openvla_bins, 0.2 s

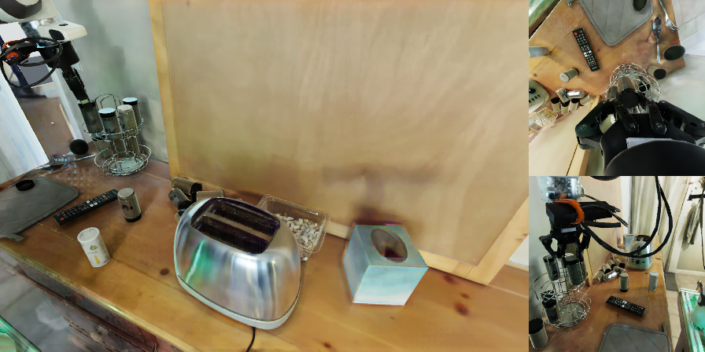R -514 -207 749, 10 77 63, -56 -48 68, 45. Camera 536, 5 -82 -57

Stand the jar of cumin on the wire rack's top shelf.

128 132 130 128 128 128 14
